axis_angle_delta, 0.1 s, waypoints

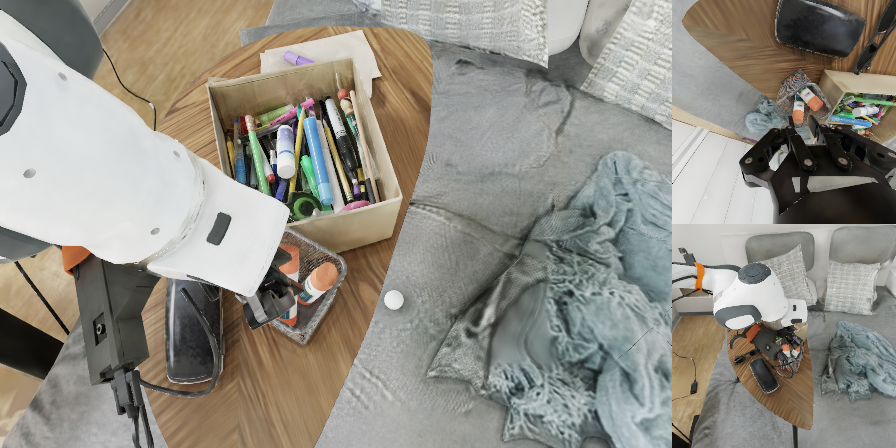R 753 44 148, 32 19 -93, -54 84 -1, 32. Camera 846 -137 648, -10 44 -89, 98 21 0

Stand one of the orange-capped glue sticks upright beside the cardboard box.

position: 1.2 1.2 -1.7; rotation: 0.57 0.60 -0.56 7.6; gripper: 3.1
